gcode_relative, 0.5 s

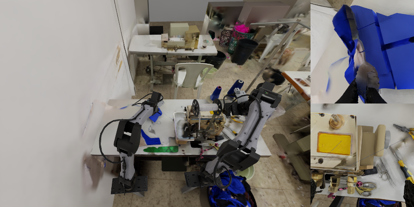R 271 -386 306, 45 1 -89, -2 -100 -2, 94. L 476 68 127, 63 9 -77, -64 -51 -58, 9. Camera -115 58 895, 63 -3 -78, -7 -100 -2

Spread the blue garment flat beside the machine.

T2 G91 G1 X31.0 Y44.6 Z38.2 A-17.3 B10.4 C-1.5 S0.0
